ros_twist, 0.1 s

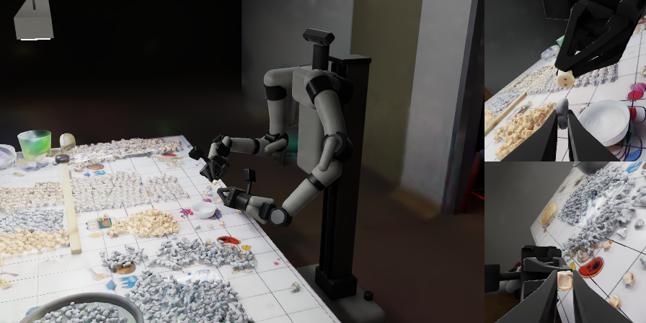R 439 109 150, 32 94 -12, 60 -30 -74, 13. L 429 162 124, 50 -86 6, -74 -46 -48, 8. Camera 887 1715 825, -31 -89 -34, -95 33 0

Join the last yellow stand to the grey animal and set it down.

right_twist: {linear: {x: 0.000, y: 0.000, z: 0.000}, angular: {x: 0.00, y: 0.00, z: 0.00}}
right_gripper: {position: 0.000}
left_twist: {linear: {x: 0.001, y: -0.007, z: -0.002}, angular: {x: 0.00, y: 0.00, z: 0.00}}
left_gripper: {position: 0.000}
